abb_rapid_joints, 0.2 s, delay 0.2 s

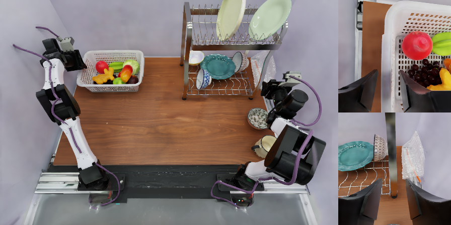R joints -31 83 36 44 -27 -2, 405 -455 208, 100 -6 -5, -6 -100 3, 43. L joints 23 144 135 -38 22 9, 594 499 111, 74 -8 -67, 3 -99 16, 39. Camera -115 13 857, 49 0 -87, 0 -100 0
T_ROB_R: MoveAbsJ [-30.8,83.0,36.4,44.2,-27.4,-2.5], vmax, fine, tool0;
T_ROB_R: g_MoveTo 43.5;
T_ROB_L: MoveAbsJ [23.4,144.1,135.3,-37.7,21.8,9.0], vmax, fine, tool0;
T_ROB_L: g_MoveTo 38.9;

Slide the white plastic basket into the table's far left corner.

T_ROB_R: g_MoveTo 43.2;
T_ROB_L: MoveAbsJ [25.5,130.3,124.2,-42.0,24.0,9.8], vmax, fine, tool0;
T_ROB_L: g_MoveTo 39.1;
